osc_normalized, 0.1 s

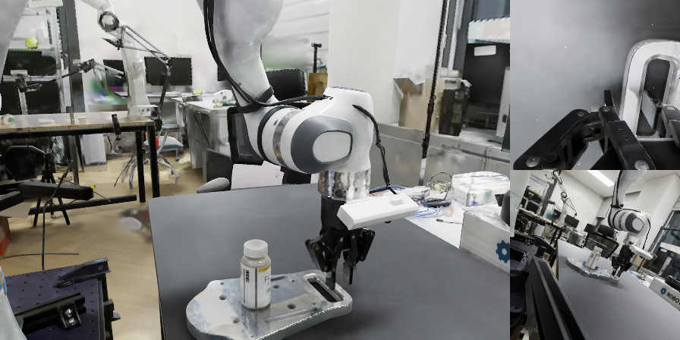R 580 -4 33, 2 0 -100, -100 -5 -2, 34. Camera 180 -559 417, 37 89 -25, 92 -39 0

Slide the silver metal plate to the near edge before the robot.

[0.001, -0.001, 0.141, 0.001, -0.004, -0.002, 0.00]
